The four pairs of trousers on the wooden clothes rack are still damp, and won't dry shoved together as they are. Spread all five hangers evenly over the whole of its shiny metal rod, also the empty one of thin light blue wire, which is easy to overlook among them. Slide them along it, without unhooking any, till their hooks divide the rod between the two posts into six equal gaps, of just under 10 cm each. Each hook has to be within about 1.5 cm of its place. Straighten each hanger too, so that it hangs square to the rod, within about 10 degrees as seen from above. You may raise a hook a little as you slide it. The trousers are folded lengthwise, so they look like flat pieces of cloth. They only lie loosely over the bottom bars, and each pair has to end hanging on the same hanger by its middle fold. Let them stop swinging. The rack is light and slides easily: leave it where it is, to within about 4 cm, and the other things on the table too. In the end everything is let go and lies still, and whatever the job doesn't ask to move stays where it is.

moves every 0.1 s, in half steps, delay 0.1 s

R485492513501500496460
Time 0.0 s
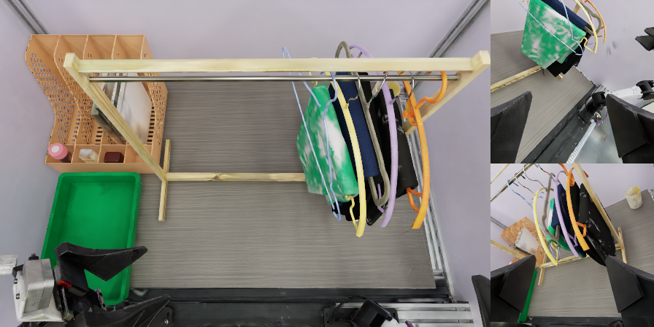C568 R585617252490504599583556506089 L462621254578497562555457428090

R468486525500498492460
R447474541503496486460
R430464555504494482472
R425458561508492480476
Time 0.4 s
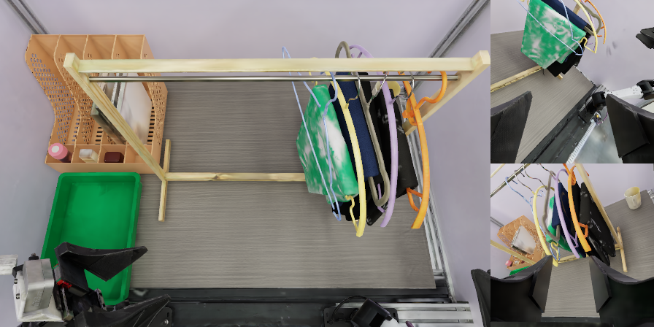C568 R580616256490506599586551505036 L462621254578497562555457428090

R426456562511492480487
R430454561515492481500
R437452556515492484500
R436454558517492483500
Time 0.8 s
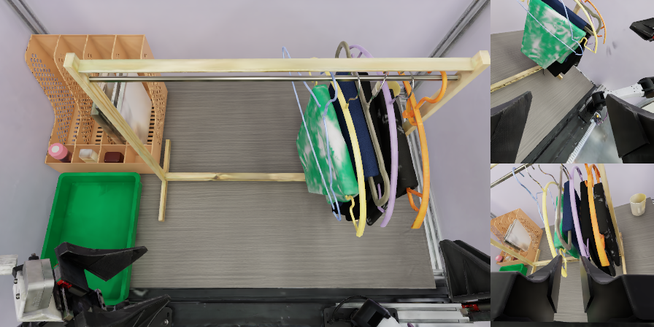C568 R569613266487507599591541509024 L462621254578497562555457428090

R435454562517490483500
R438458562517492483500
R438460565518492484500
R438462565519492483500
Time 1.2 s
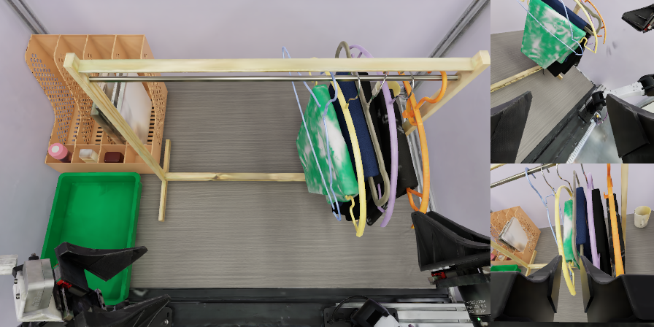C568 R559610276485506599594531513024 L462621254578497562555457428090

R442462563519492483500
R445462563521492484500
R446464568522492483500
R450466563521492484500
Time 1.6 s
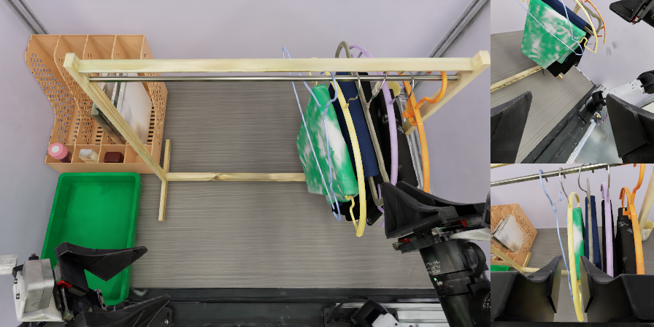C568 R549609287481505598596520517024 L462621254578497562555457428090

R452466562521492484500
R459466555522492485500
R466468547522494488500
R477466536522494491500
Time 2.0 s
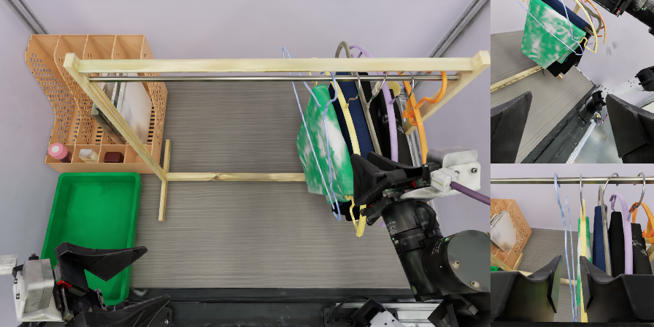C568 R540611299478505597597508522024 L462621254578497562555457428090

R485460524521496495500
R488462521520496497500
R488470519516496498500
R492472517514498497500
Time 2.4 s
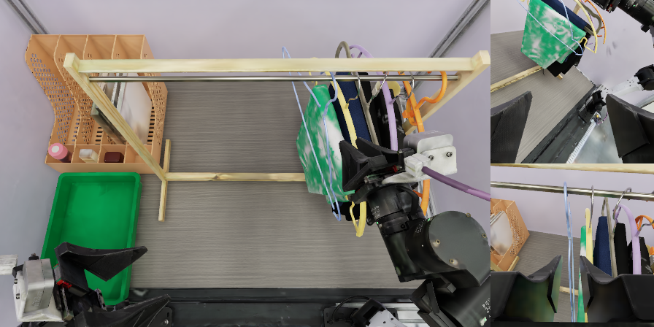C568 R537610303476502597597503524024 L462621254578497562555457428090

R495474514513498498500
R495476511513498498500
R495474511513498498500
R497474509513498501500
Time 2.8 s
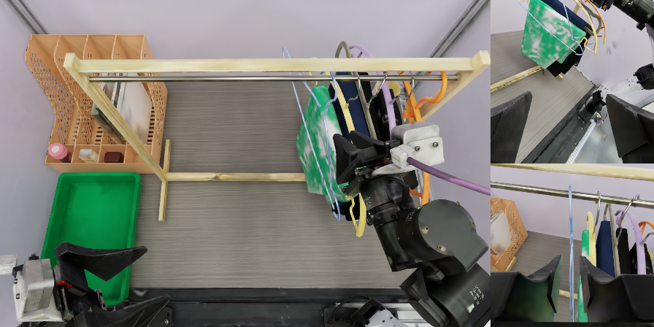C568 R535610306475501597597500525024 L462621254578497562555457428090

R500474506513500501500
R504476501511500503500
R504474499511500503500
R504476496510500504500
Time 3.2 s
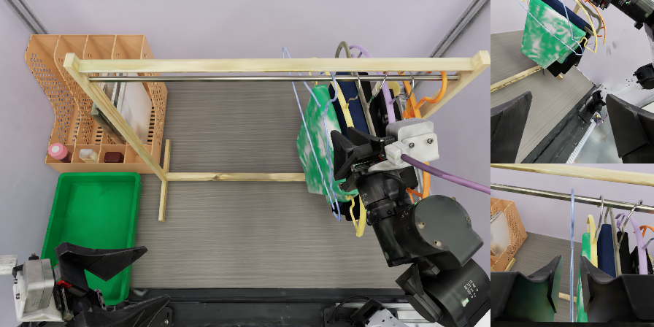C568 R534610307474500597597499526024 L462621254578497562555457428090

R504476496510500504500
R506476497509500503500
R506478494509500503500
R506482494506500503500
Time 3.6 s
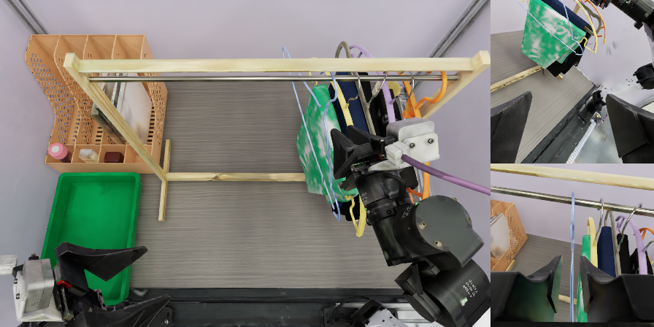C568 R534609307474498597597499526024 L462621254578497562555457428090

R506486494
R506490494
R506492494
R506492494
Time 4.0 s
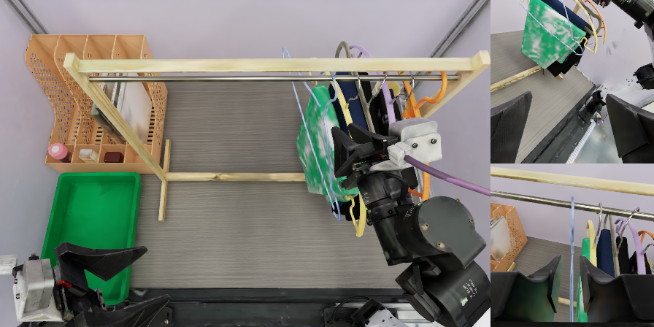C568 R534608307474497597597499525024 L462621254578497562555457428090

R506494494
R503496494
R500498497
R500498500
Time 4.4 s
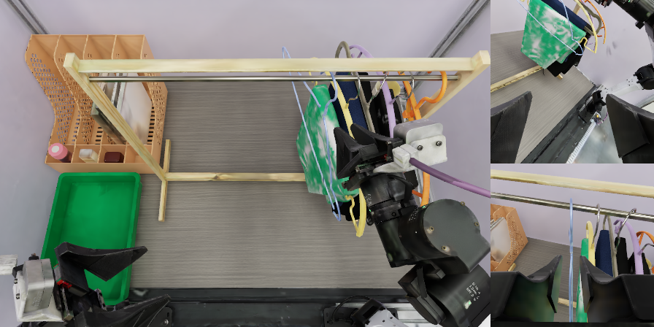C568 R535607307475496597597499525024 L462621254578497562555457428090

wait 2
R496502510
R492506520
R485514547
R476522571
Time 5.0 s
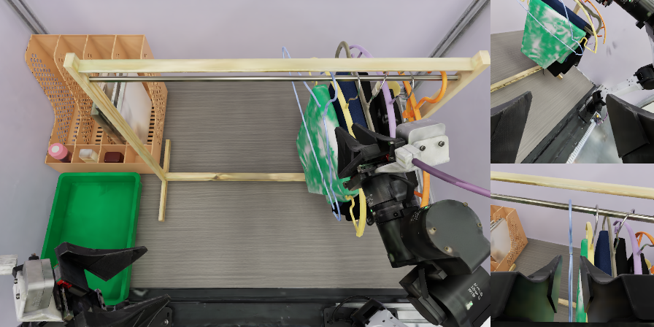C568 R535607308475496597597499525024 L462621254578497562555457428090

R466526590
R462528594
R466520576501498501490
R476508554504498504490
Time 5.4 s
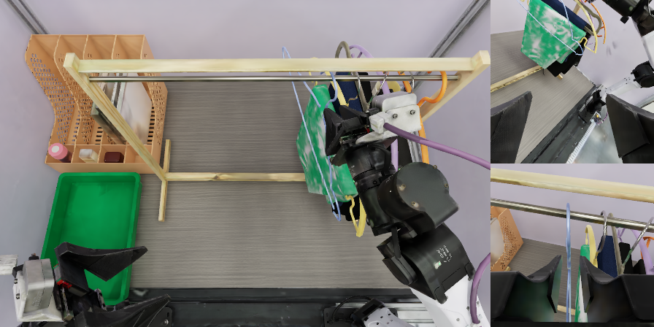C568 R532613321476499597597498524021 L462621254578497562555457428090

R485494527506498506490
R492488514506498506500
R496492510
R496496510
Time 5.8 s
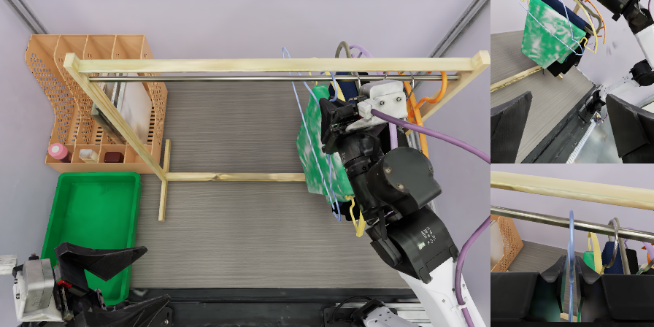C568 R530613324475497597597499525012 L462621254578497562555457428090

R496498510
R495498509
R495498509
R496500507
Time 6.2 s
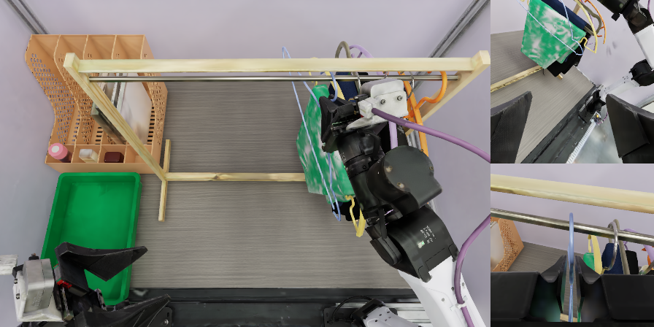C568 R530612324475497597597499525012 L462621254578497562555457428090

hold
hold
hold
R501500499500500500488
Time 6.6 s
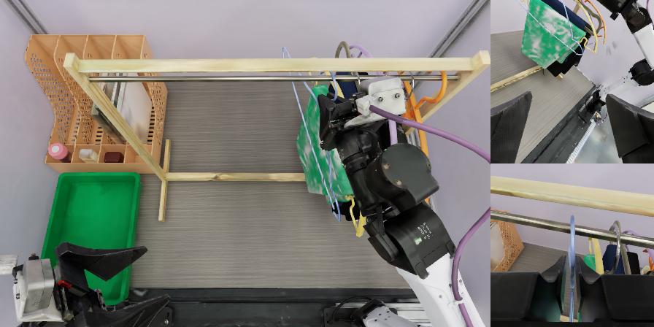C568 R530612325475496597597499525012 L462621254578497562555457428090

R501500499500500500488
R501500499500500500494
hold
hold
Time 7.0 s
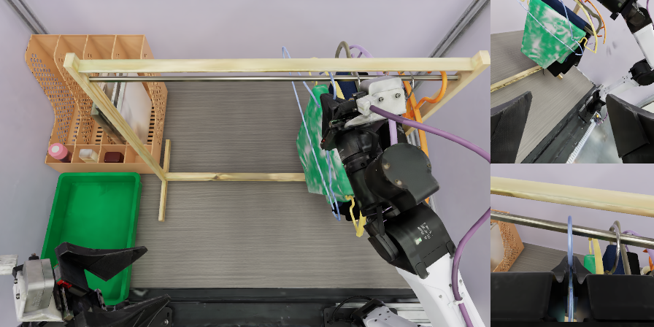C568 R530612325475496597597499525003 L462621254578497562555457428090

hold
R494490497500502500498
R487480499
R472478498500508500497
R458488498497512500498
R441506498494516497497
R436518503493522496497
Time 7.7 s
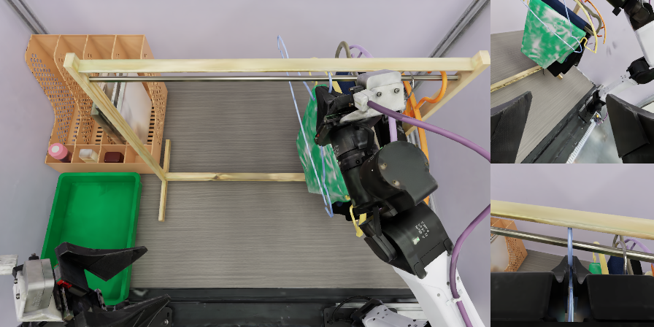C568 R523607325476493597597501524003 L462621254578497562555457428090

R438516504494528494497
R438514501496530496497
R446506501497530494497
R458502498500530494498
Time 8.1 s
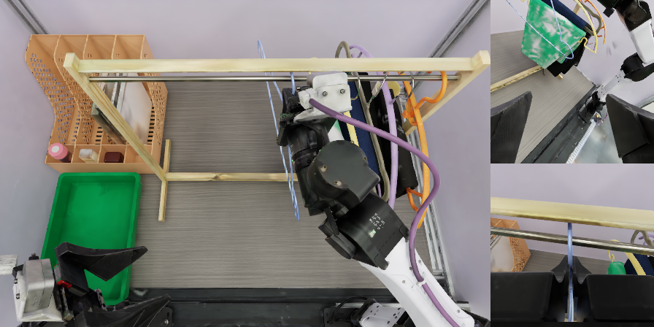C568 R510609325484496599599501516004 L462621254578497562555457428090

R474500498500526494497
R482504496500522494497
R486506495500520494497
R484506493500516494497
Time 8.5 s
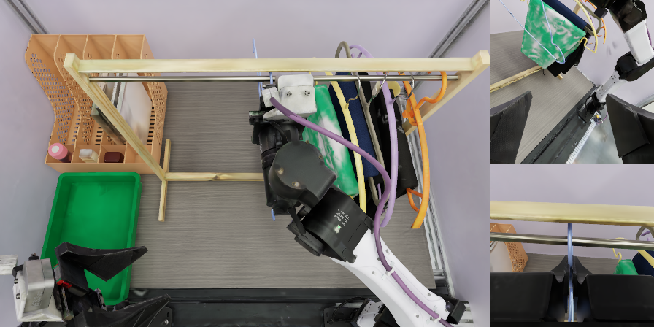C568 R505609326493495600600501507004 L462621254578497562555457428090

R481508493498512493498
R486508495498510493497
R489512495498508493497
R489516492498508493498
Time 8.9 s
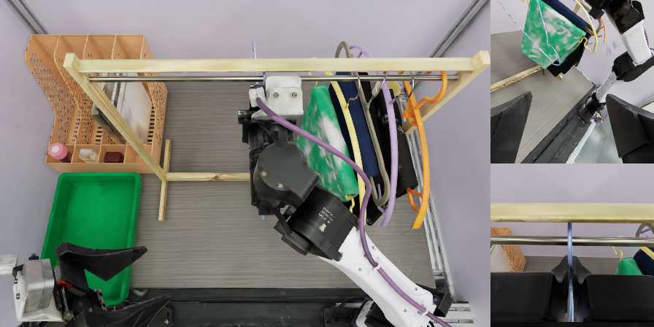C568 R503610326497495600600502503004 L462621254578497562555457428090

R486520492498506493497
R484524493497506492497
R484528496497504489497
R486532497496504487497
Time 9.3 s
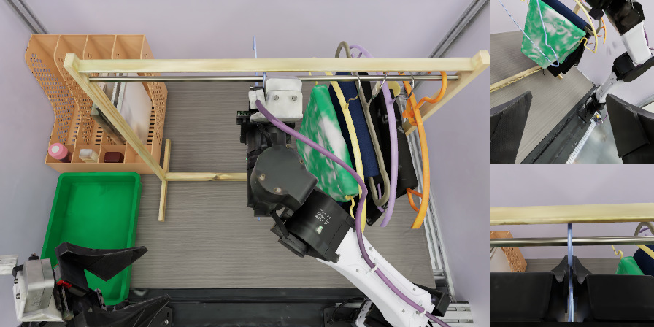C568 R503608325500493600600504501004 L462621254578497562555457428090

R484532499496502487497
R487528496496502487497
R487524496496500487497
R489524495496500487497
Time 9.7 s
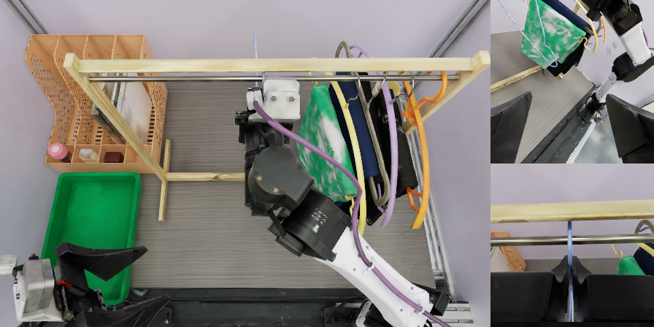C568 R502610326500493600600503500004 L462621254578497562555457428090

R489522495494500489497
R494516497496500493497
R499508499
R501508501
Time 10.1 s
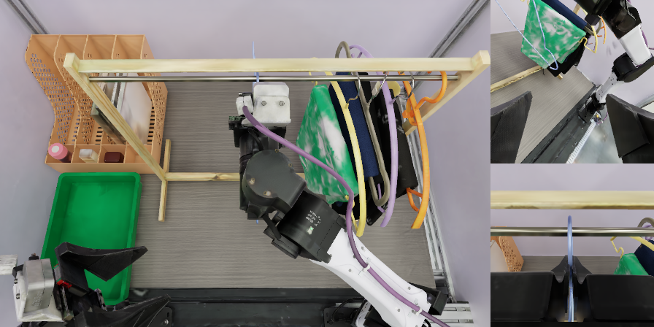C568 R501611325500495600600500500004 L462621254578497562555457428090

R501506501
R500506500
hold
hold
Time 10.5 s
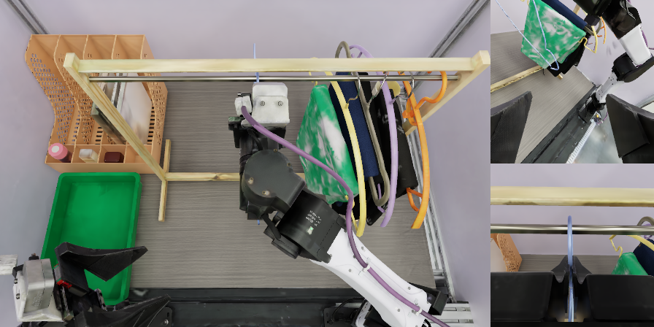C568 R501612325500496600600498500004 L462621254578497562555457428090

hold
hold
hold
R499498501501500501528 L507486515504494501460
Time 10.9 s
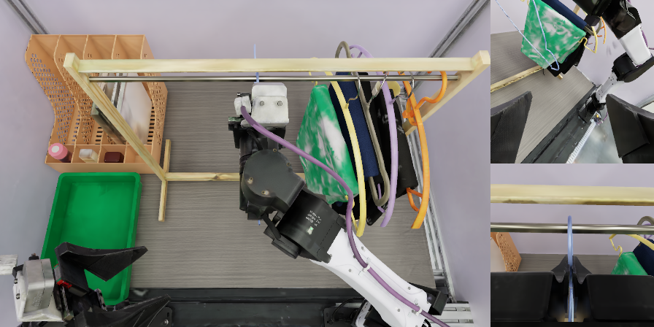C568 R501612325500496600600498500004 L462621254578497562555457428090

R499498501501500501528 L515472531510488504460
R499498501501500501524 L525454552514480505460
L532434567520472505478
L530418570524470501483
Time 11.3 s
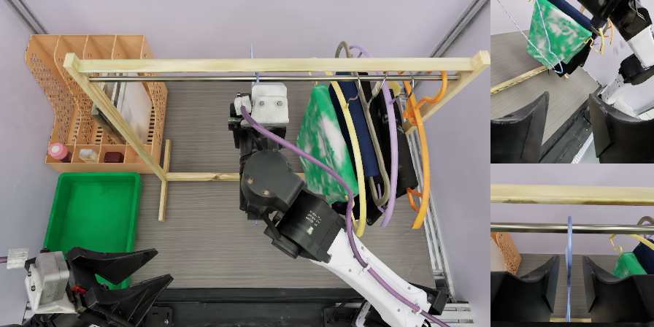C568 R501612325500496600600498500030 L467620259574500567562462431037

R500496492500500500524 L525412572525468499493
R500494483500500500524 L521408570527466498500
R500492477500500500518 L515408565527466498500
R502484455 L518414568525464499500
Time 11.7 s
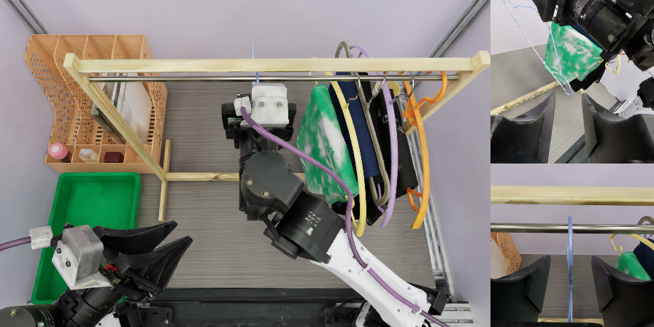C568 R500612324500496600600499500054 L474613270564498577573471438030

R506476436 L520418569524464501500
R511472428 L515424562523466500500
R547464426503498500500 L517430560521466501500
R583458430504496499500 L518436559521466501500
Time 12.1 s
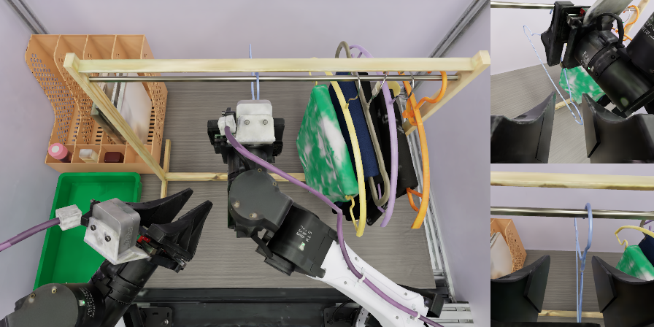C568 R495612316497496600600497503054 L482608281552496585583481448030

R605456437506494500500 L514436552520466500500
R614450454510488504469 L512436548518466498500
R611462474511482503469 L512442545516466498500
R605480492510478498477 L515448545514466500500
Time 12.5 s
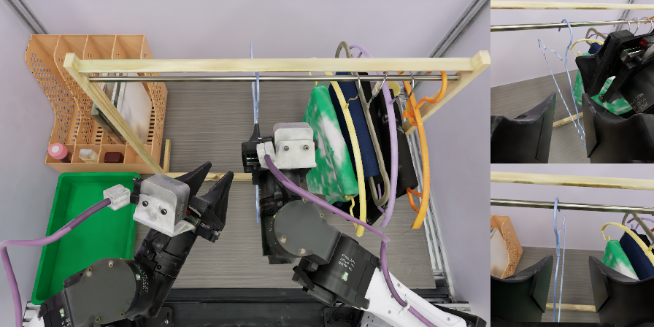C568 R511608308494494600600497506025 L488605291539493592591488461030

R572486503507482498500 L505456532511474500500
R561486500508478497500 L506464528510474501500
R558492497507474496500 L508468527510474501500
R568502499507470493500 L512466531510470501500
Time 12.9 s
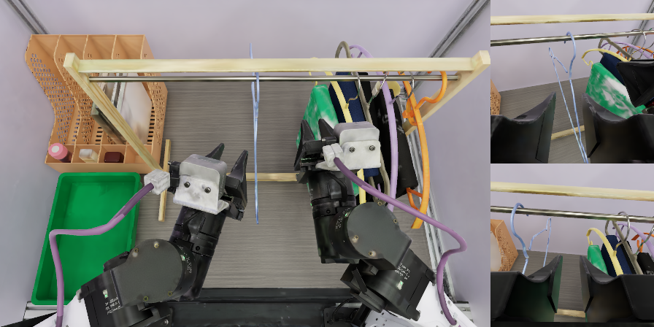C568 R524608310488491599599496511023 L492604297526492596596494473030

R565492493507476498500 L512474525508476500500
R549484483508474500500 L515484522506476503500
R534488482507474501500 L510486518506476503500
R528498491504474499500 L507478515506478500500
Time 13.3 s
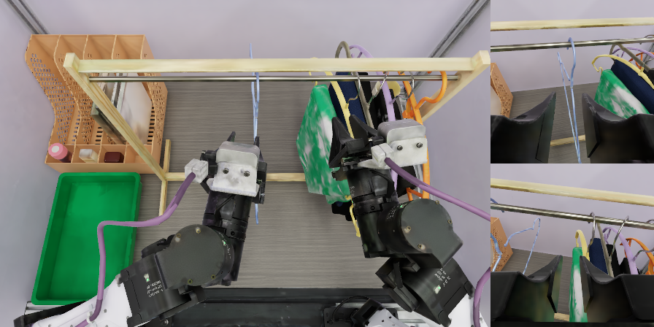C568 R535607310482488598598494517023 L497605302515491598599499485030

R528502494501478499500 L506480514506480500500
R520498488501480501500 L504482510503482500500
R508496483500482503500 L497480503503488497500
R505496483501484504500 L497480500503490497500
